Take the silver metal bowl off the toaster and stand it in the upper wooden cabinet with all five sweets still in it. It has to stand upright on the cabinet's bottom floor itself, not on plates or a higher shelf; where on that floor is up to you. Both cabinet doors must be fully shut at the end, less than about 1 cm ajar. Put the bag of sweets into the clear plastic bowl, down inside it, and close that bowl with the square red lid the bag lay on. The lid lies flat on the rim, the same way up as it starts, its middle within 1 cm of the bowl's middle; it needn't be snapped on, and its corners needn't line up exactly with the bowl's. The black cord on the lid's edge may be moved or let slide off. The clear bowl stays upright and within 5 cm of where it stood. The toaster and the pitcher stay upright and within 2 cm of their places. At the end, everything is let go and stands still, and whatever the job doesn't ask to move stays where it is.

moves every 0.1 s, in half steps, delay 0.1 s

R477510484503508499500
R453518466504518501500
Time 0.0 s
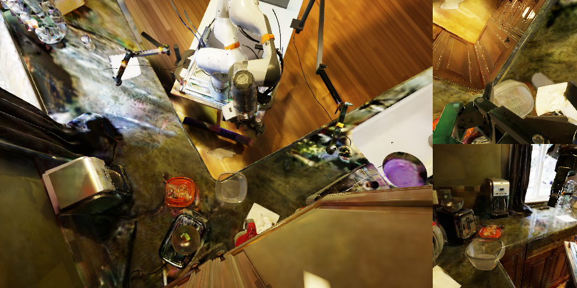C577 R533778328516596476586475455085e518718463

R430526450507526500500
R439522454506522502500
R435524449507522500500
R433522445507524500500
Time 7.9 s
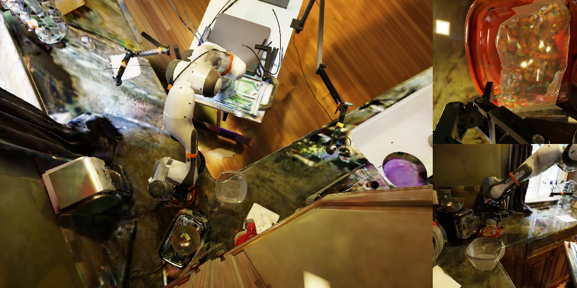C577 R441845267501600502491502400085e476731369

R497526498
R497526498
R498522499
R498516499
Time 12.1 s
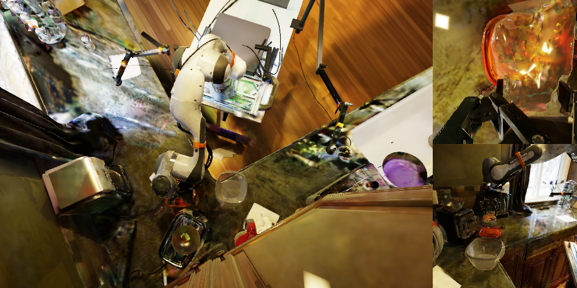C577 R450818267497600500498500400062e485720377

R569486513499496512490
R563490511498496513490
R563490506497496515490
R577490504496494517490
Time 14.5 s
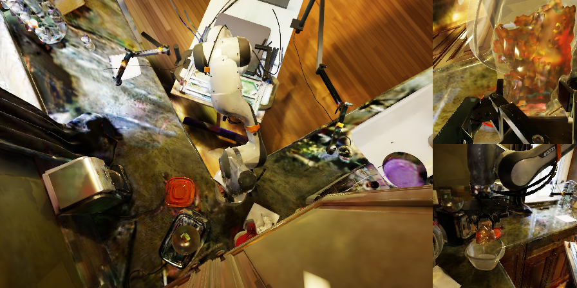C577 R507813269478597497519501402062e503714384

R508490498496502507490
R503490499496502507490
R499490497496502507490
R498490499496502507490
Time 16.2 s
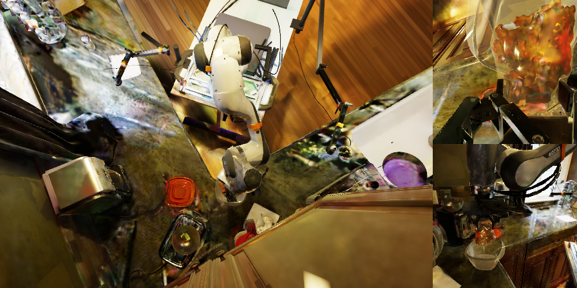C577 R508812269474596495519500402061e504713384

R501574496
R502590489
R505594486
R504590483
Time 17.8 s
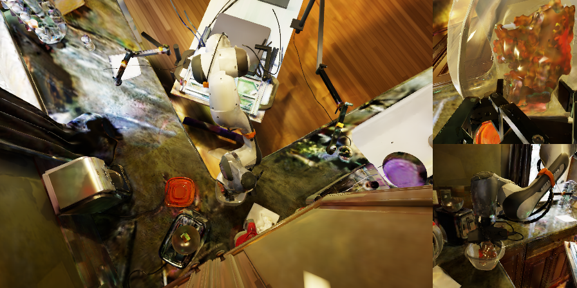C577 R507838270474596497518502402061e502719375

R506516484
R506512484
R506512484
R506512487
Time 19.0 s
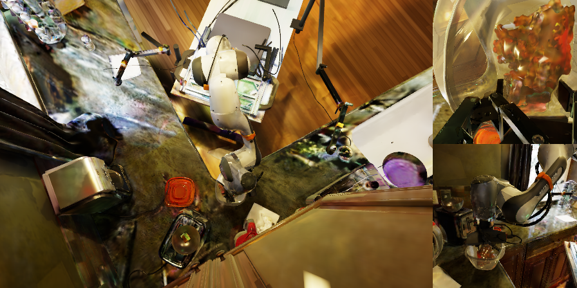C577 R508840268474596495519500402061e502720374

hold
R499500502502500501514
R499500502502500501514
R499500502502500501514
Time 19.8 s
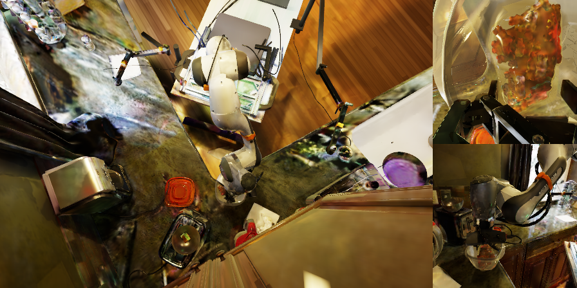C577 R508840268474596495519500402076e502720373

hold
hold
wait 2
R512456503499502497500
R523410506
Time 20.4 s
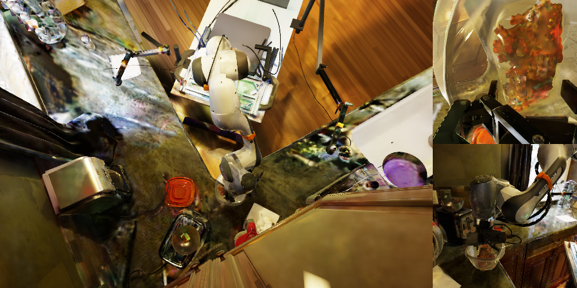C577 R507840268474596495519500402076e502720374

R527376506502506482500
R528358512505512467500
R519362515506514456500
R507378514505516450500
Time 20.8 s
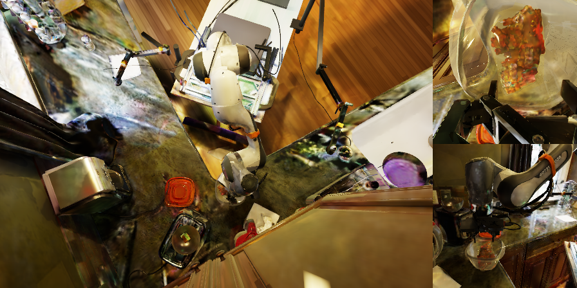C577 R511825268481598498514500401076e503717378

R499422512504510462500
R501460510501504477500
R506488509502500487500
R513500509501498491500
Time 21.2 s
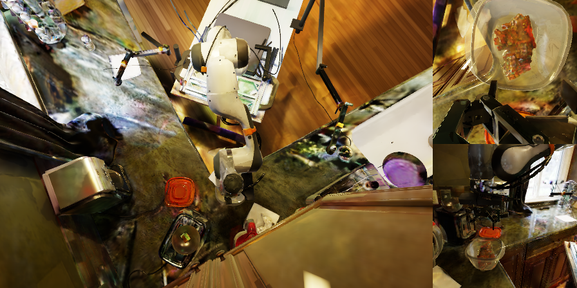C577 R510812268496600500508500400076e502714383

R513500509501498491500
R509500508500500493500
R503500507
R498500506
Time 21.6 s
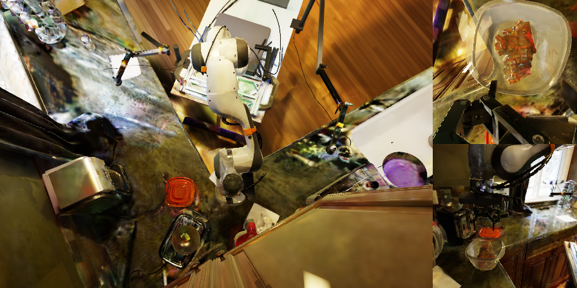C577 R512812268499600500508500400076e501714383

R498500506
R499498504
R499498504
R501496503
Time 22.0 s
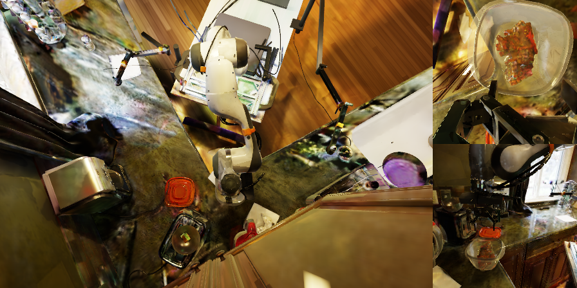C577 R511813269500600500508500400076e501714383

R501496503
hold
hold
hold
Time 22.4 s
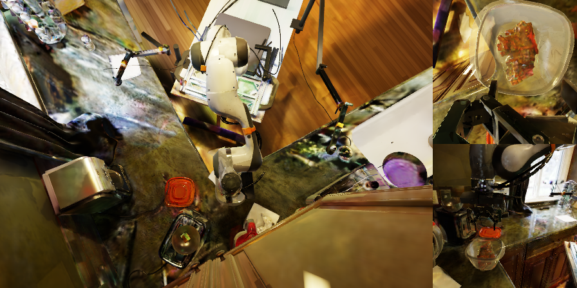C577 R511812270500600500508500400076e501714384

hold
R501502496
R499502497
hold
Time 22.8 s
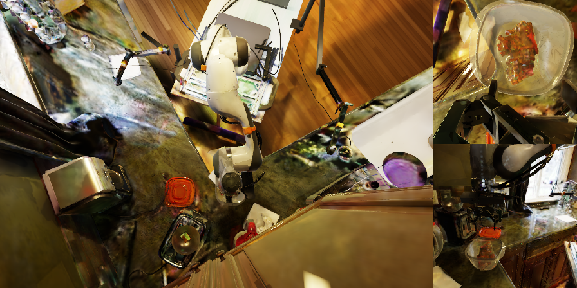C577 R512812270500600500508500400076e501713384

hold
R469504503500510500463
R440508507500520500463
R415512512502530501467
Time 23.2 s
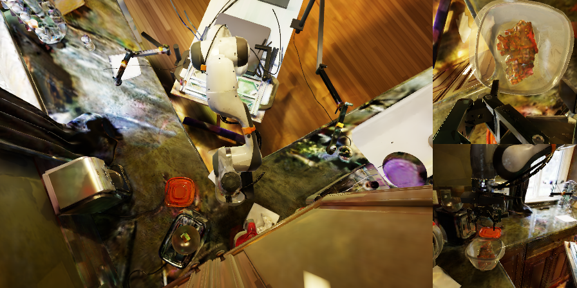C577 R510813270500600500507500400067e501713385

R429508512502524501476
R428508514500526500485
R429508515500528500493
R417508519500534500500
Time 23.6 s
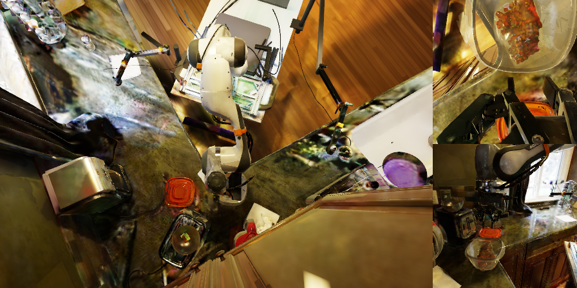C577 R498814271500600500494500400038e499713385

R434506516500526500500
R432506515499528502500
R429506515499530502500
R418508517499534502500
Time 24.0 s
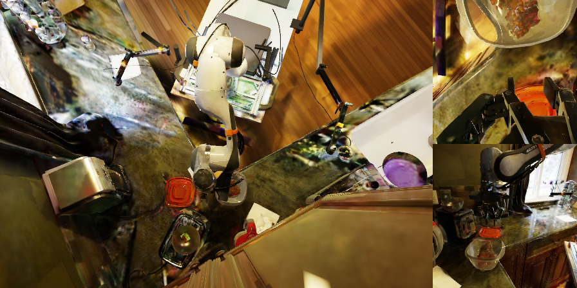C577 R486816273500600500479500402038e497713386

R437506515500526500500
R432508515502526501500
R429508515502528501500
R418510515502532501500
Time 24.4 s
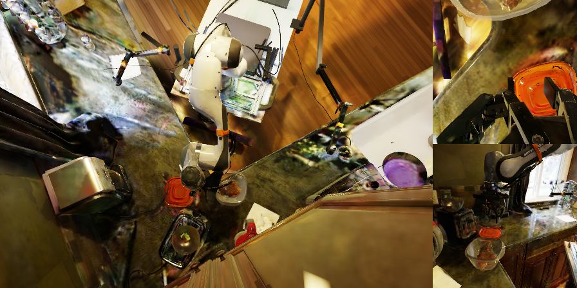C577 R476817275500600500468500405038e495713387

R436508510500526500500
R431512509500528500500
R430514508500530500500
R418518510500534500500
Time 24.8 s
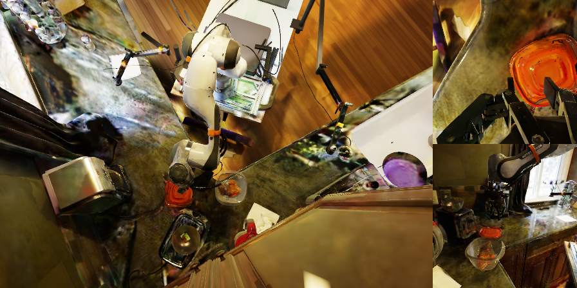C577 R464817278500600500455500411038e493713388

R436516505500526500500
R432518505501526498500
R428518502503528499500
R420518501503530499500
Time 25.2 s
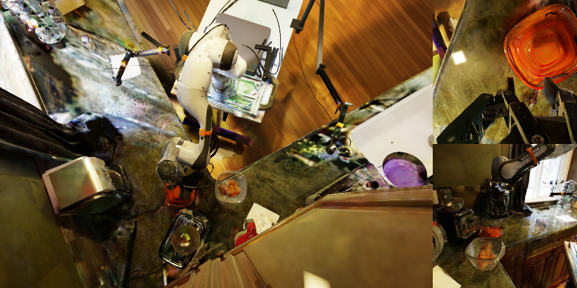C577 R452819281500600500442500419038e491713387

R431516495500526500500
R436514491500524500500
R446512490500522500500
R452510489501520498500
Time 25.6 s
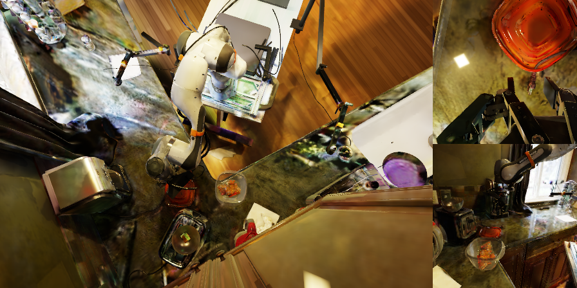C577 R443820283500600500434499425038e488714387

R456510487503516499500
R461510486503514499500
R468510486503512499500
R473510487503510499500
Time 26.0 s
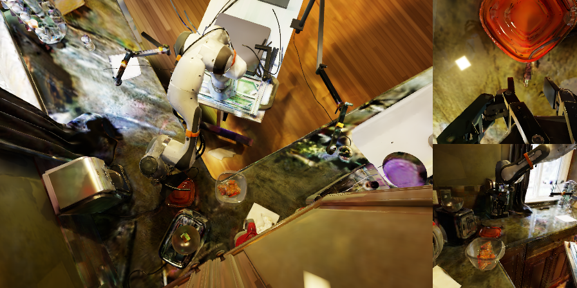C577 R437821284500600499428499431038e487715386

R475508488503510499500
R475506488503510499500
R473506489503510499500
R479506488503508499500
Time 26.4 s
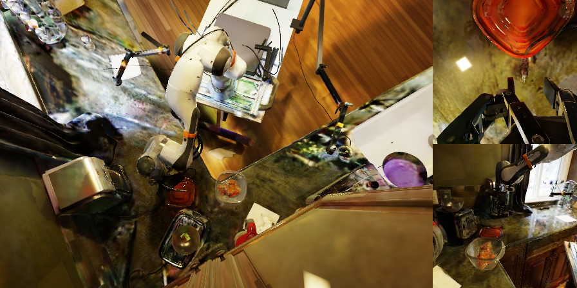C577 R434822284499600499425499433038e486716385

R485506487503506499500
R490506486
R493506486
R493506486
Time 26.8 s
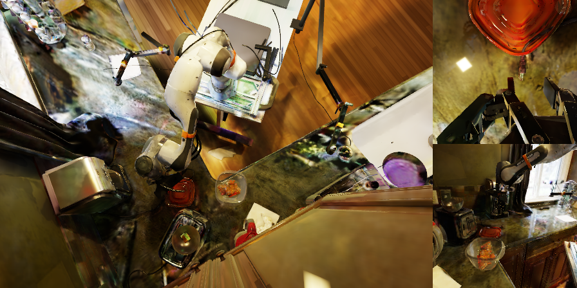C577 R433822284499600499424499435038e485716385

R495506489
R497504493
hold
hold
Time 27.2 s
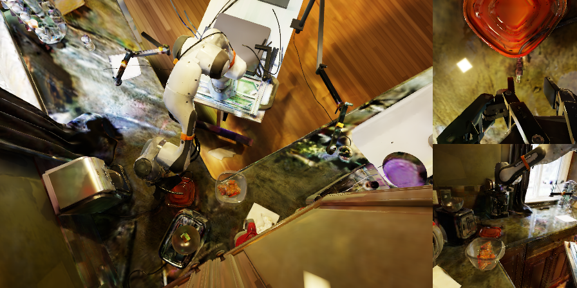C577 R432823282500600500424500436038e484717383

R501496503
R502496504
R502498504
R502500504
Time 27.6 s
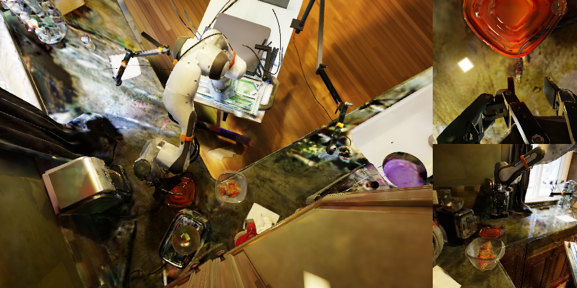C577 R432822282500600500424500436038e484718383

R502500504
R499500504
R499500504
R499500504
R499500504
R502500504
R502500504
R496528509
R490558515
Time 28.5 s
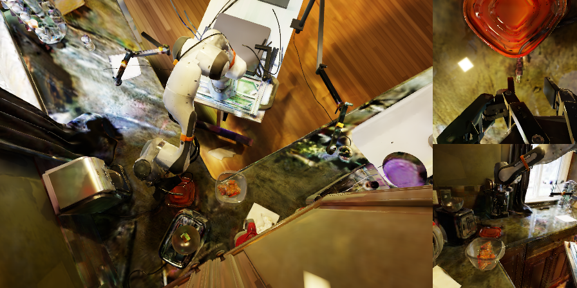C577 R432823283500600501424501436038e484718382

R488568514
R483586510
R482588505
R482586502
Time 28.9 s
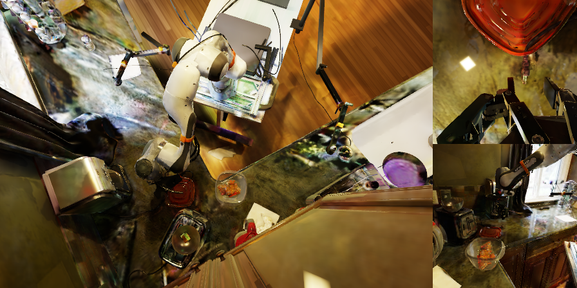C577 R432831286500600502423502437038e483719381

R485562497
R487552494494496501500
R488542492494494501500
R488540492494494501500
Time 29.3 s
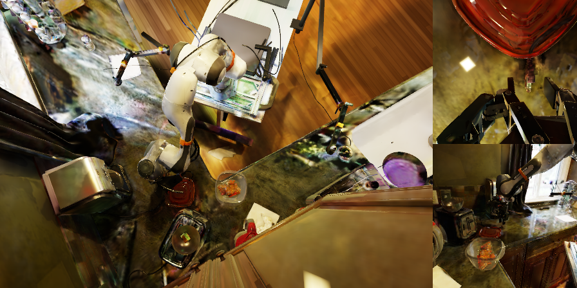C577 R431841287500600502422502437038e481721378

R488538492494496501500
R490534491
R491532492
R491530492
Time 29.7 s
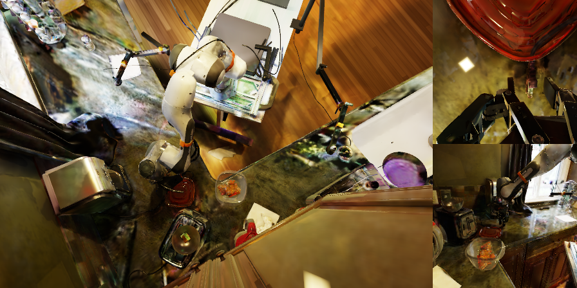C577 R431845287500600502423501437038e480722377

R491528492
R491528492
R491524492
R492518490
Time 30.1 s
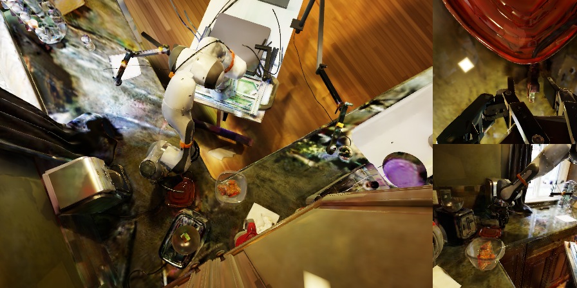C577 R431848287500600502423501437038e480723376

R492512490
R492510490
R492508490
R492508490
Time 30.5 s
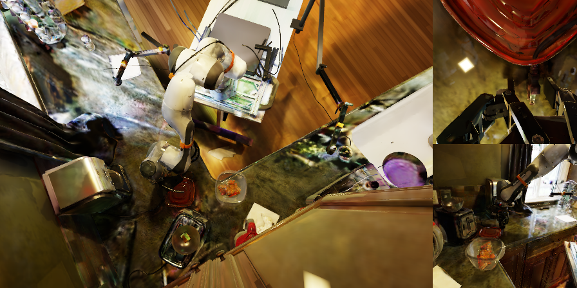C577 R431849287500600502423501437038e479723376

R493508493
R495506497
R497504498
hold
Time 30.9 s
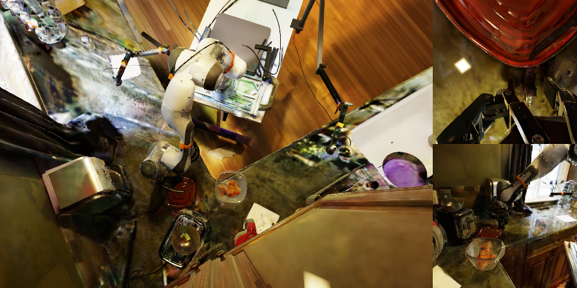C577 R429850286499600500424500435038e479724375

hold
R504498498
R504498498
R504498498
R504498498
hold
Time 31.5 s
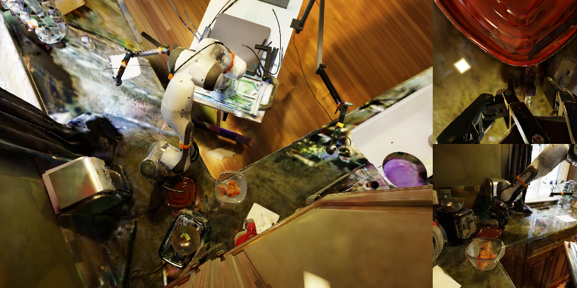C577 R429850286500600500424500435038e479724375

hold
hold
hold
hold
R500498500502500501462
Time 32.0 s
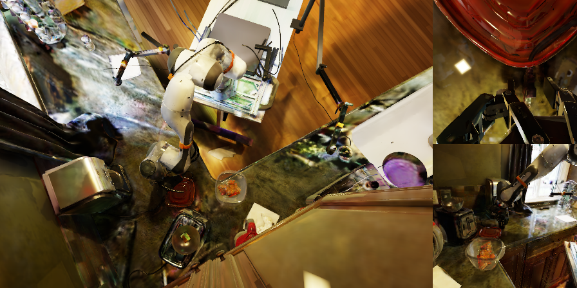C577 R430850286500600500423500436038e479724375

R500498500502500501462
R500498500502500501466
R500498500502500501475
R500498500502500501484
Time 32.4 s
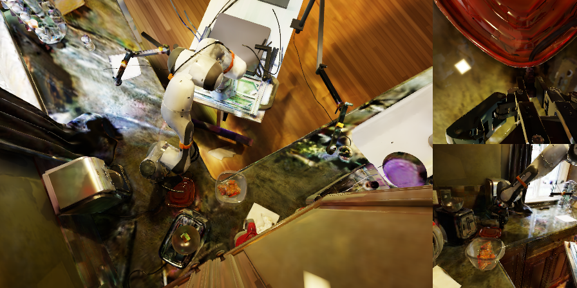C577 R430850286500600500424500436015e479724375

R500498500502500501487
R500498500502500501487
R499498502502500501487
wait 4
R501488503
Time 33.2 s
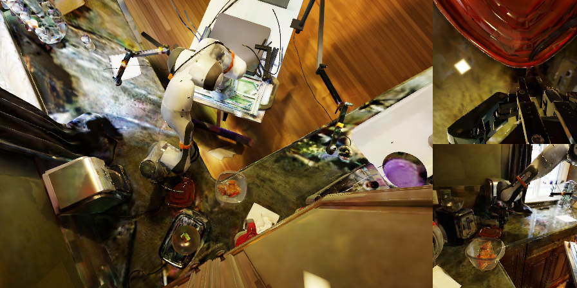C577 R430850286500600500424500435013e479724375

R499476502
R499464502
R498458503
R488466518500496500490
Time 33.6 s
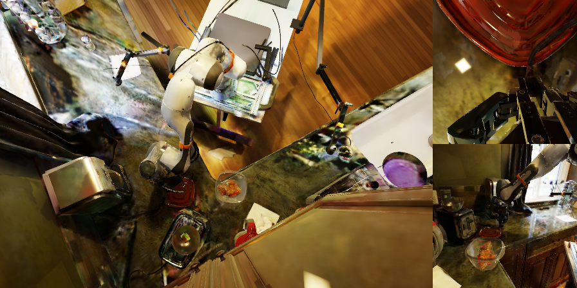C577 R430847285500600500424500435013e479724376

R475478534500490500490
R464490546500486500490
R459498557500482500490
R470502548500486500490
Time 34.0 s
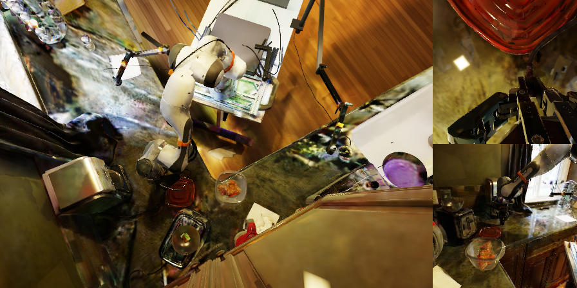C577 R426844288499600501426500432013e479722378

R476506546498488499490
R480506540498488499490
R482508538498488499490
R487512530497490501490
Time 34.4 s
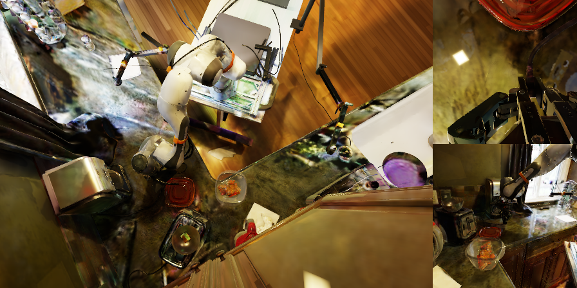C577 R422845293500600502430501428013e478722379

R493516522497494501490
R497520515496496499490
R498522511494496501490
R496524507494496501490
